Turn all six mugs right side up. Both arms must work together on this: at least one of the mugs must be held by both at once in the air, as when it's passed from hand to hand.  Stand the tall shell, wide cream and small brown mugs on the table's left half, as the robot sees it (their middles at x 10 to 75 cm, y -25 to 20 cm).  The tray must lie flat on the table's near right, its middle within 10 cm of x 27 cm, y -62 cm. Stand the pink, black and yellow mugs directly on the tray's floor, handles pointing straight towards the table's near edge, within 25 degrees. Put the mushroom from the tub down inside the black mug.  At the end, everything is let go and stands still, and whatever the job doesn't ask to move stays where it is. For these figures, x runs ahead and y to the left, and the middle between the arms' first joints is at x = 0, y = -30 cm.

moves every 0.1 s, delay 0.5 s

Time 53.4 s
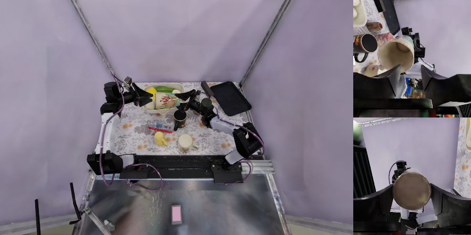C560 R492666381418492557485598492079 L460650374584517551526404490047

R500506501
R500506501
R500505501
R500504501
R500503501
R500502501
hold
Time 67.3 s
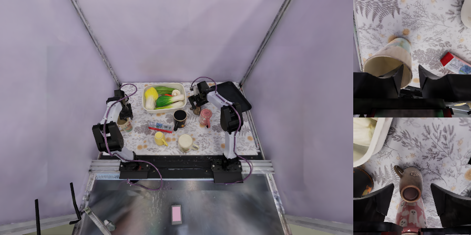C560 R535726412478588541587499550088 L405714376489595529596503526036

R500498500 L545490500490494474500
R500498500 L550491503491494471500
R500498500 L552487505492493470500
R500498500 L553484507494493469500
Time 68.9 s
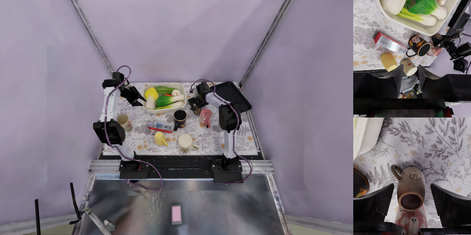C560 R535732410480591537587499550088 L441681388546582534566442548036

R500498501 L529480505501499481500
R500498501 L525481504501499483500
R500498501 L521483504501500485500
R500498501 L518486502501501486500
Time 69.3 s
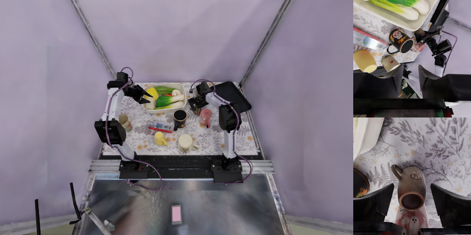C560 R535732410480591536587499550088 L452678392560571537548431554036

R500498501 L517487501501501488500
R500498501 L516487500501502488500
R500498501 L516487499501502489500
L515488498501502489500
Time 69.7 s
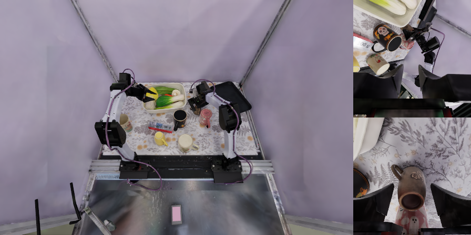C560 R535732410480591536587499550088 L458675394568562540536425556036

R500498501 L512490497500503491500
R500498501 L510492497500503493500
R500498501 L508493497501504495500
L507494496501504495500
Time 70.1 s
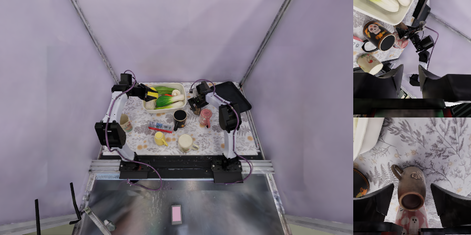C560 R535732410480591536587499550088 L461673395570557542529423556036

R500498501 L507495496501504496500
R500498501 L507495496501504496500
L506497496500504496500
L504498496500503497500
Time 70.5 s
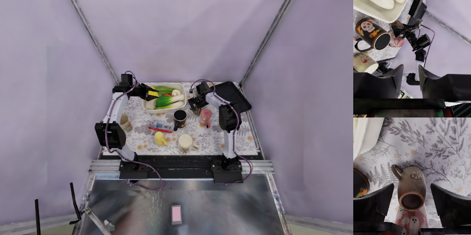C560 R535732410480591536587499550088 L463672396573553543524421557036

L502500498
hold
hold
hold
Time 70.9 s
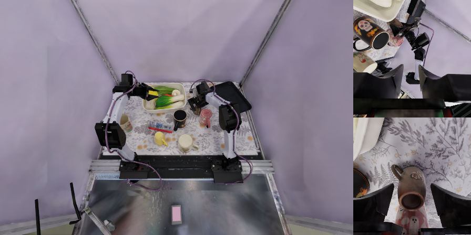C560 R535732410480591536587499550088 L464671395574551543523420555036

hold
R500499500500500500460 L514497501499505498500
R500499500500500500460 L529493502498511496500
R500499500500500500460 L530493503498511496500
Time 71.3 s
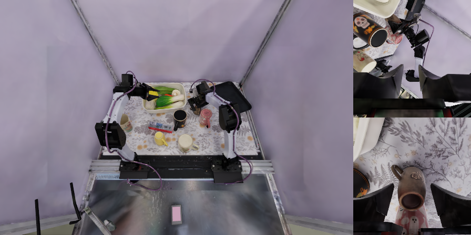C560 R535732410480591537587499550088 L465670395577549541522420555036

R500500500500500500460 L528493505497511496500
R500499501501500501460 L522498504495509496500
R500500500501500500460 L514498504495506497500
L507500504496503499500
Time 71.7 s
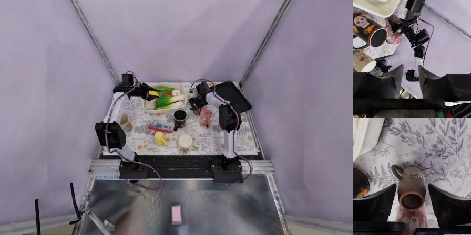C560 R535732410480591537587499550069 L467670394578549540523419554036

R500488504 L503502501496502500500
R499475507 L501501501497501500500
R499461510502500501490 L501501502
R498453512502500502490 L501502503
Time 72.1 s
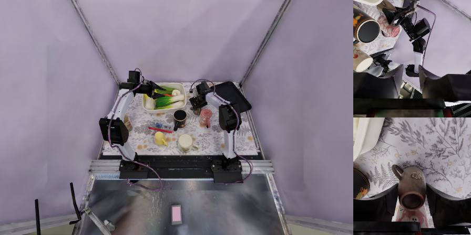C560 R535732410480591536587499550062 L476667395584545530526418552036

R500455508 L501502503
R502471501498500501490 L500503502
R496477494497500508490
R490484487495500515490
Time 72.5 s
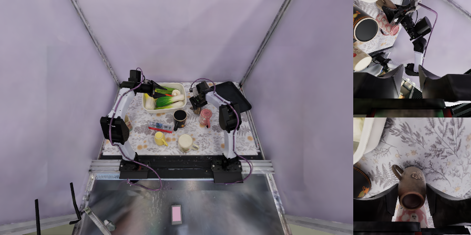C560 R535728411480591537587499550062 L477667395585545528526419552036

R485479484496500523490
R480471485499501528490
R477468485501502530490
R473468490502502532490
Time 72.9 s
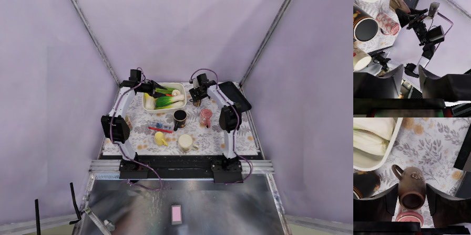C560 R533712416477587543587498550062 L477667396585546527526420554036

R470470493502502532490
R470471494502501533490
R471470495503501533490
R471468495503501533490
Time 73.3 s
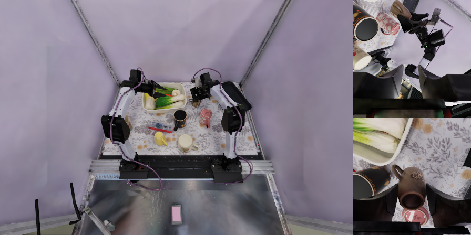C560 R531708413466585540586511549062 L477668395585546527526420554036

R471464495504501534490
R472462496505501534490
R473462495505501534490
R474461495505500534490
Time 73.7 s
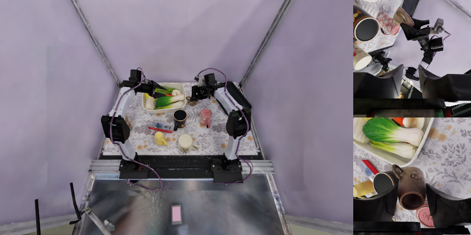C560 R526700408447574543583532546062 L477668395585546527526420554036

R474460495506500533490
R474458495506500533490
R475457493506500533490
R475456492507500533490
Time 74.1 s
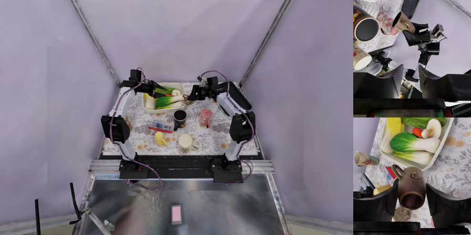C560 R520694405432557546573553544062 L477668395585546527526420554036

R474455489507500533490
R473454487508499533490
R475453487508500534490
R479453488508502533490
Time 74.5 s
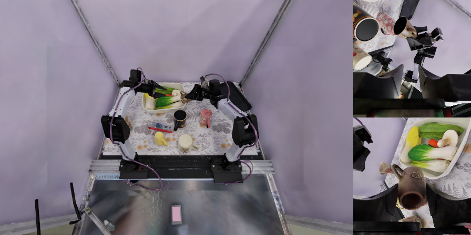C560 R514686403421533551556572541062 L477668395585546527526420554036

R486463492507502526490
R489469494505502523490
R491477497504503521490
R491485498502503519490
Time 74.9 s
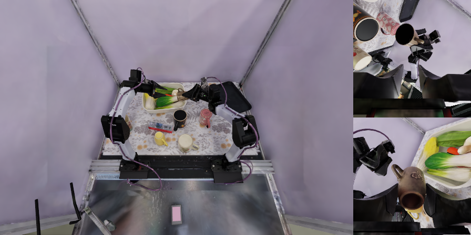C560 R507679400416510553536584541062 L477668395585546527526420554036

R492494498501502516490
R494498500500502514490
R496499501500502512490
R495499500500502512490
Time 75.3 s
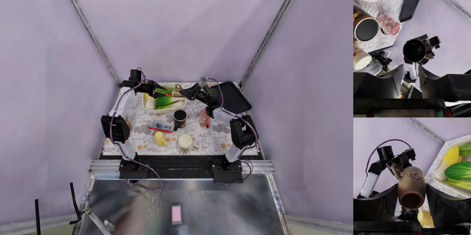C560 R502668397416489553518587546062 L477668395585546527526420554036

R494500499499502511490
R494501499499502511490
R495503500499502510490
R498507502499502507490
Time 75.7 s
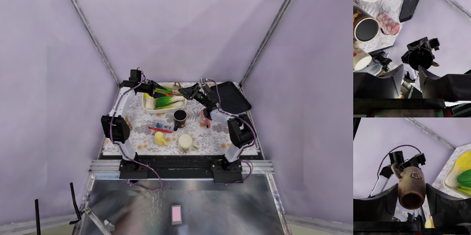C560 R499662396420475554505588548062 L477668395585546527526420554036

R499510503498502505490
R500511503498502503490
R500512503498501503490
R499513502
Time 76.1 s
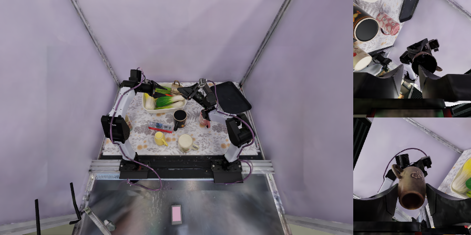C560 R497659395423467554497587549062 L477668395585546527526420554036

R499512502
R499508501
hold
R501495498
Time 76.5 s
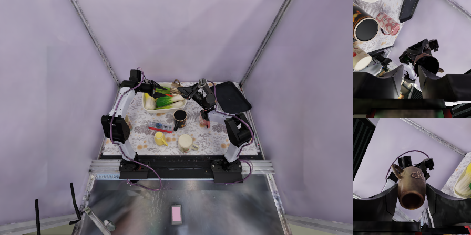C560 R497658395424464555495587549062 L477668395585546527526420554036

R500496498
R500498499
hold
hold
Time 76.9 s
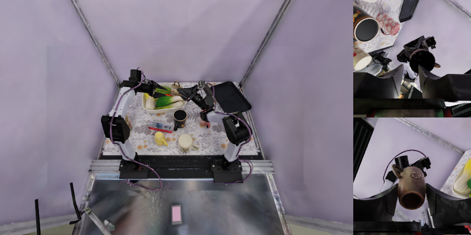C560 R497662396425465556494588546062 L477668395585546527526420554036

hold
L509499500500501501500
L516498499500502502500
L516497500
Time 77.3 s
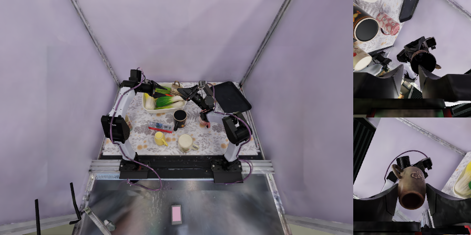C560 R497661395426464556493588548062 L477667395585546527526420554036

L517501500
L513508501497498502500
L511511502497497503500
L511512502497497503500
L507512503497496503500
L506513503497496503500
L506513502498496503500
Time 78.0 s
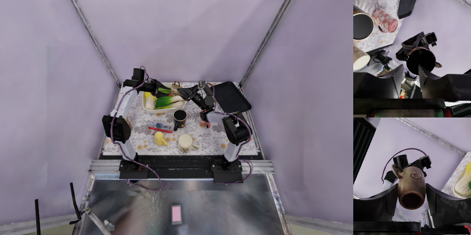C560 R497661395426464556493588548062 L482665394586544524528418550036

L507512501498497503500
L507510500498497502500
L504507501499497502500
R500498499 L501507502499496502500
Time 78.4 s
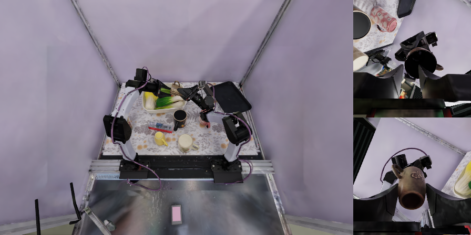C560 R497661396426464556493588547062 L485665393586545524528419551036

R500498499 L499506502499496502500
R500498499 L499506501499497503500
R500498499 L499505500499497503464
R500498499 L499504500499497503464
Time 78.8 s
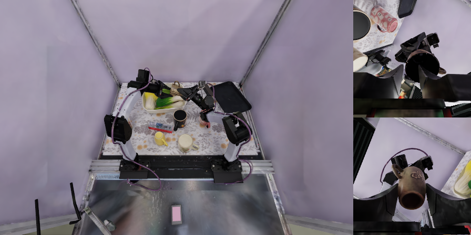C560 R497662396425464556493588547062 L488667393586545523528419552036

R500498499 L499504500499497502476
R499501499 L499500501503499502495
L499500501503499501495
L500500501503499501495
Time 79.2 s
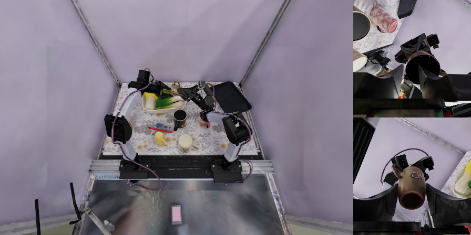C560 R497662396425464556493588547062 L488668394586545524528419552030

L500500501503500501495
L500499502503500501495
L500499502
L500499502
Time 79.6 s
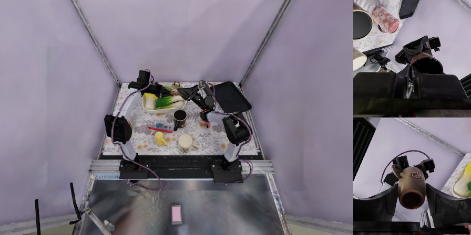C560 R497661396426463556494587549062 L488669393585547524528422556006

L500499501
L501498501
L501499501
L501498501
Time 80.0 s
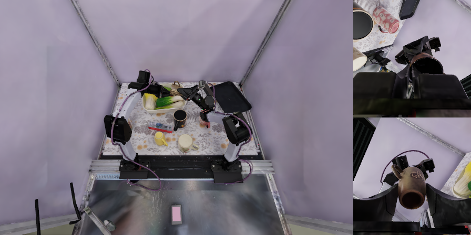C560 R497661395425464556494587549062 L488669393585547524528422555006

L500498501
L501498501
L500498501
L501498501
L500498501
L500498501
L500498501
L500498501
L500498501
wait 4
L500500502
hold
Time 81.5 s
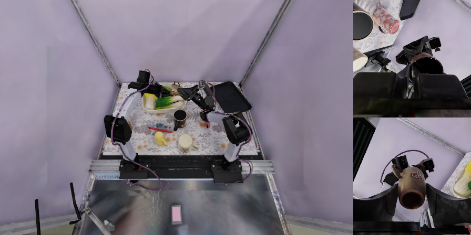C560 R497661395425464556494587549062 L488669393584548525528421555006

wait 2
R499502501499500500527 L500498500
R499503501499500499527 L500496499501501499494
R499505501499500499525 L500495499
R499505501503502497500 L501495493494500497495
R510509492506503496500 L501499490488500496495
R521515484508503495500 L501501489486499496495
R532521476508504494500 L501502488485499496495
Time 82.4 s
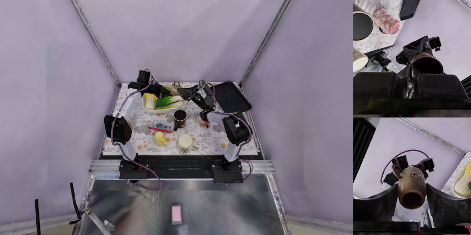C560 R497661395425464556492588546074 L488669394584547526530419551006

R528513480511504495500 L501502487484499496495
R525510480515503492500 L486507484484499500495
R519511476518500488500 L471511481485498504495
R517518472518499484500 L461513480487498507495
